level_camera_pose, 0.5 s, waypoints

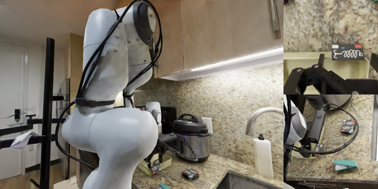R 63 351 647, 0 100 -1, -82 0 -57, 78. Camera 404, 0 -6 100, 100 4 0
R516588412500600499418500443078

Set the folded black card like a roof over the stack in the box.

R515587412500600500418500442079
